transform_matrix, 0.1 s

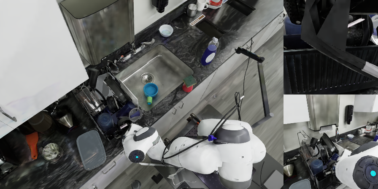R 410 306 174, 63 -28 -72, -35 -93 6, 88. Camera 46 510 1354, 34 -32 -89, -68 -73 0
matrix: 0.693 -0.351 0.629 0.410 -0.219 -0.935 -0.280 0.306 0.687 0.056 -0.725 0.174; gripper: 0.088

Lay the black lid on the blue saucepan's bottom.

matrix: 0.688 -0.350 0.636 0.411 -0.219 -0.935 -0.277 0.307 0.692 0.051 -0.720 0.175
